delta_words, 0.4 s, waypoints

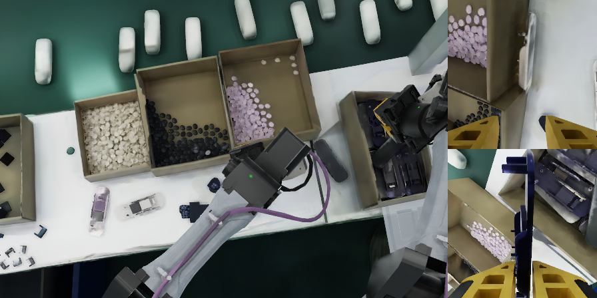R 292 927 285, -29 90 33, 58 44 -69, 8. L 48 1004 214, -4 92 39, 30 39 -87, 30. Camera 1107, 0 97 24, 100 0 0

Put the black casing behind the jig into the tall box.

R right 14 down 12 away 2 tipaway 2 ccw 7 tipleft 2 close 8 L right 13 down 32 away 2 tipnear 3 tipleft 4
